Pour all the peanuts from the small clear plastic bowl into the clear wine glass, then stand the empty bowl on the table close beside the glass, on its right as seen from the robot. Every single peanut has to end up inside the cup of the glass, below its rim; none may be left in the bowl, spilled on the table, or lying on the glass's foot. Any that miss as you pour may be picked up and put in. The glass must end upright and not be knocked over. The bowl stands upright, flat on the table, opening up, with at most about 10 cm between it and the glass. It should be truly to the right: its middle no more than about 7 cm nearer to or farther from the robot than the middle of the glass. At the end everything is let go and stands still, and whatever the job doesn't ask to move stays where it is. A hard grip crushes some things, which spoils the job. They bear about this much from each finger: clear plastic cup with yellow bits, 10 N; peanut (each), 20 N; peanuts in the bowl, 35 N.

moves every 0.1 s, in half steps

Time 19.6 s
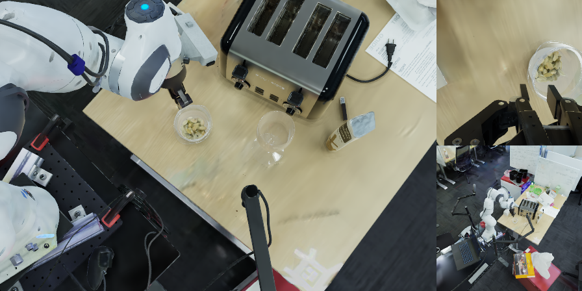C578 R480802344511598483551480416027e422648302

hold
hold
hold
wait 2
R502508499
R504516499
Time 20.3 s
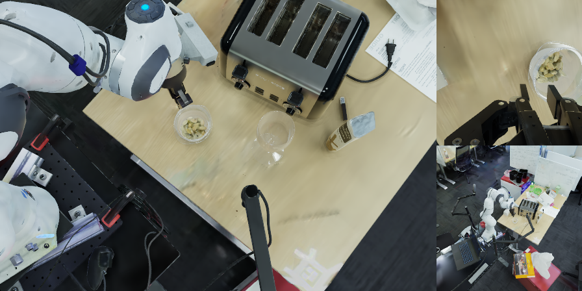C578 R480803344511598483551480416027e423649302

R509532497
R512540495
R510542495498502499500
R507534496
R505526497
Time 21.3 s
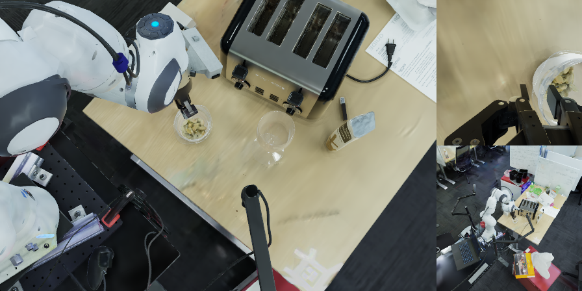C578 R482816342510598483550480416027e432656309

R502510499
R502508501
R502506499
R502504499
hold
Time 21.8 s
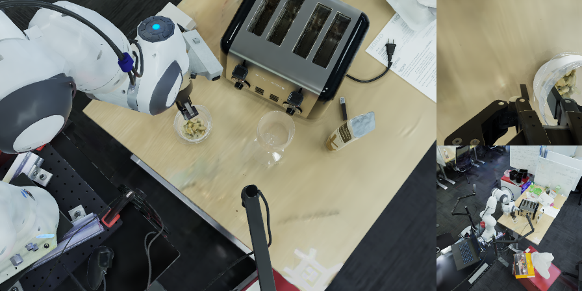C578 R482818342510598483550480416027e434657310

R502500501501500498483
R500500500500500500483
R501500498498498499487
hold
hold
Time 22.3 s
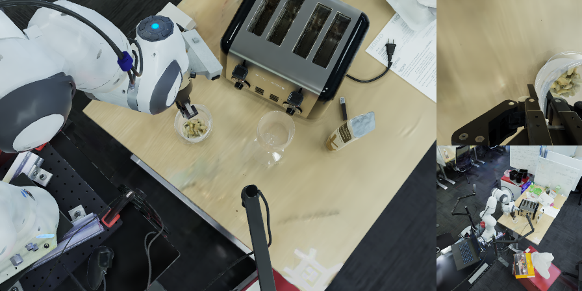C578 R483818342511598482551479416011e433657310

hold
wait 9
R500496500
R500492500
R500480500
R498474499
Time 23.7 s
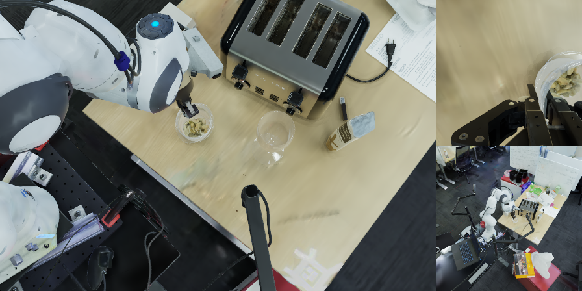C578 R483816342511598482551479417011e432656309

R496470499
R494474498
R496480499
R496486499
R496494499
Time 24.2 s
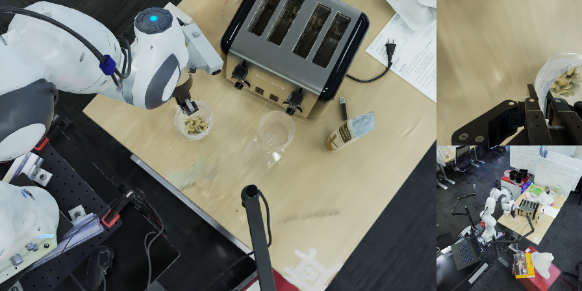C578 R483811342511598482551479417011e429653306

R496498499
hold
hold
hold
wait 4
R504492501503502497500
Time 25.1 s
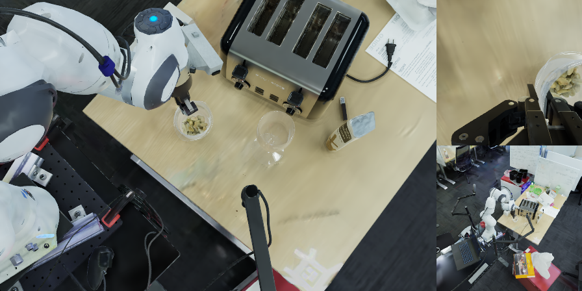C578 R483810342511598482551479416011e428652305

R506484502506502495500
R518466501507502490500
R529456502507504483500
R542444505505506476500
R546440508504506472500
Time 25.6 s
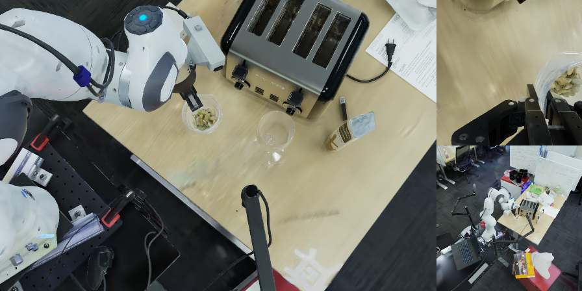C578 R490799344524596488544478413011e423648301

R553438510503506470500
R557442511503508470500
R558446516501508469500
R559446520502506467500
R556446523504504468500
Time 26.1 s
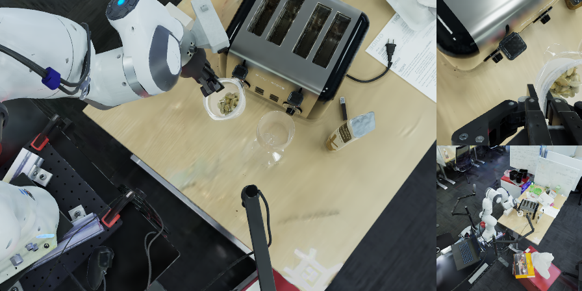C578 R505783348549587489532470410011e418646298

R556448523506504468500
R556450523506504468500
R554452523508502467500
R554454516510500468500
R553456510509500469500
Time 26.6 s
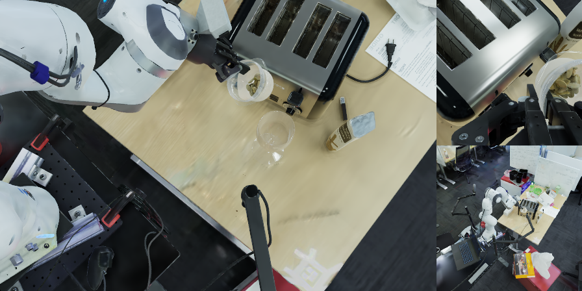C578 R519770353571570493521469407011e417645298

R553460497511502470500
R553464491511502470500
R556474473511500470500
R559478466511500470500
R536490478506500481500
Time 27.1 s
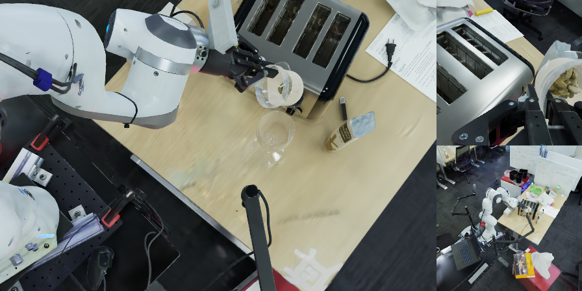C578 R532762347586550497512474404011e418646298

R533498475505500483500
R537498469508500481500
R540502460506498481500
R528504469504498487500
R522502482505498489500
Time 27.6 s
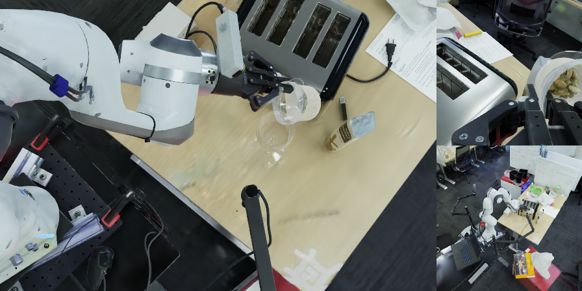C578 R540762339593538499509476403011e421647299

R518506483505498491500
R517504484502498492500
R512502489502498494500
R509502492
R509502492501500496500
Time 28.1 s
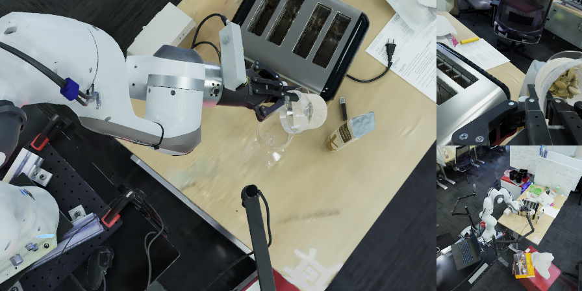C578 R543763335594534500508478403011e423648300

R511502493502500494500
R511506493502498494500
R509504492
R506500495
hold
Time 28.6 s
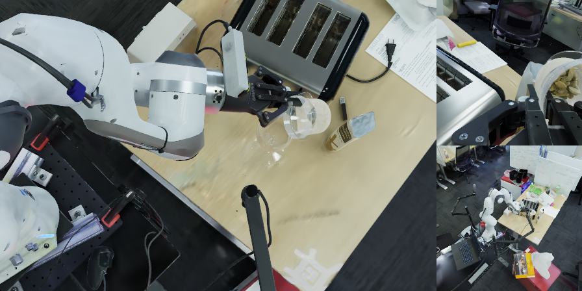C578 R545764333595531500508478403011e424649300

hold
hold
hold
hold
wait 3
R498502499501500496500
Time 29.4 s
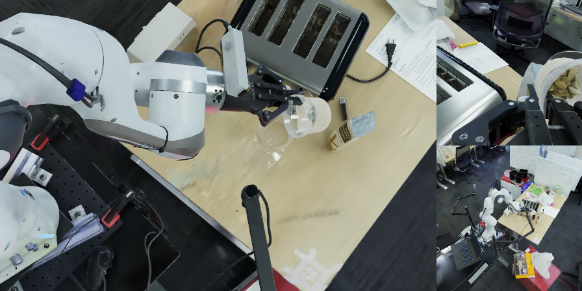C578 R545763334595531501508479403011e425649301

R498502499502500492500
R494504498503500484500
R492502500504500480500
R489502501506500475500
R489500501506500473500
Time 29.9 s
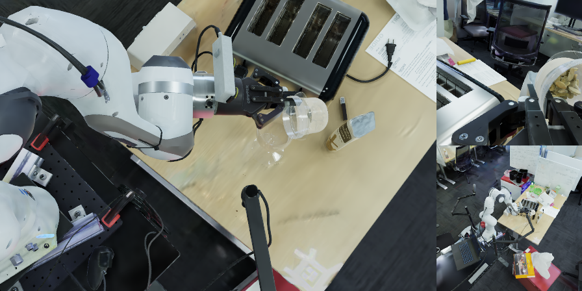C578 R544764333599515502505481402011e427652305

R488500498505500470500
R488500498504500472500
R490498497504500474500
R492496498505500476500
R492496498505502478500
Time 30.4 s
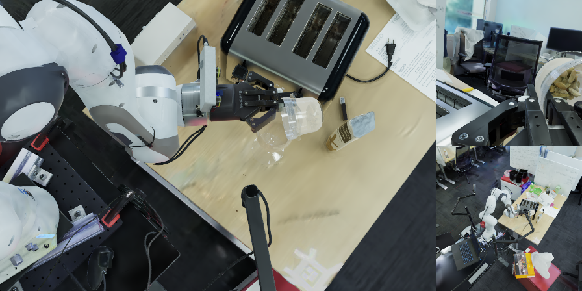C578 R542763333600491503501484401011e432658314

R490496497504502480500
R492496498503502482500
R495494496503500484500
R495492496503502484500
R494492498503502484500
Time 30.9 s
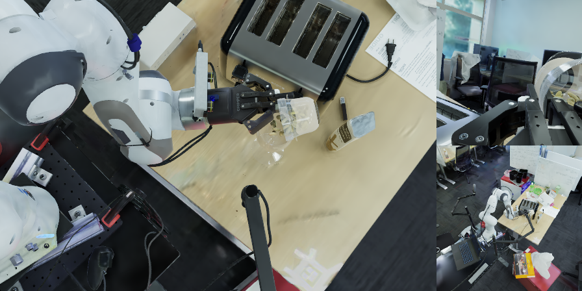C578 R540762333597476502499487401011e435665320

R492492500502502486500
R492492498502500486500
R493490496502502486500
R495492496502502486500
R494492500505502485500
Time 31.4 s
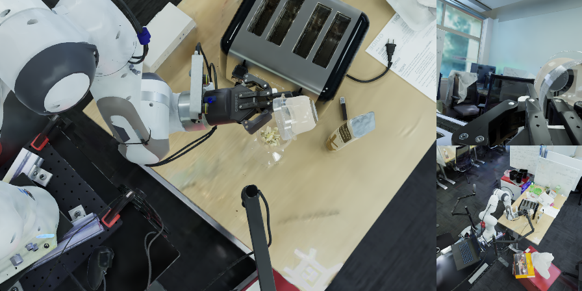C578 R539759333593464501497489401011e438670325

R492490498505502485500
R493494496502502486500
R493492496502500486500
R493490496503500484500
R490492497503502482500
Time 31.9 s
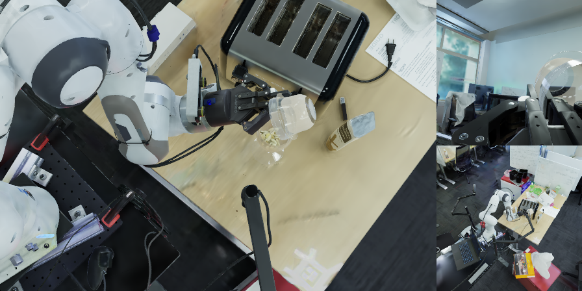C578 R537757332587451501496492400011e440677329

R490492497503502482500
R490488497503502482500
R493486496503502484500
R493488496504502487500
R495494496503502490500
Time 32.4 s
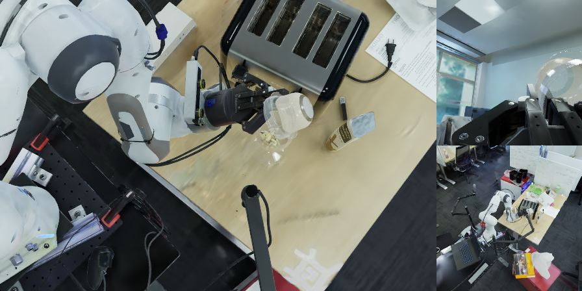C578 R536754332580440499495496400011e442684332

R495496496502502492500
R497498497
R497498497
R497500495
R497498495
R497498495
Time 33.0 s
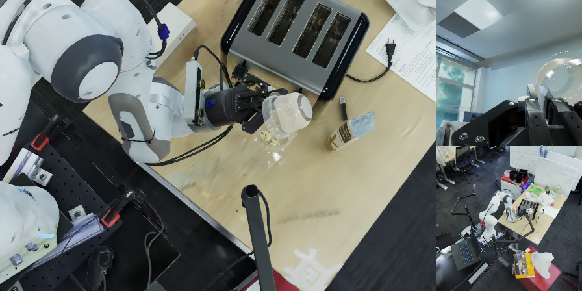C578 R535754332578438498495496400011e443685333

R497498497
R499500498
hold
hold
hold
